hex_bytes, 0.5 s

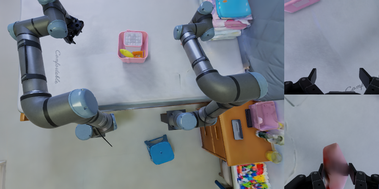R 377 930 566, 0 100 0, -74 0 67, 54. L -390 814 489, -1 100 0, -40 -1 -92, 87. Camera 1091, 4 99 14, 100 -4 0

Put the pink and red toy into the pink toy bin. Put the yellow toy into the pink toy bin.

800800800800800800D818077FE801800800800006
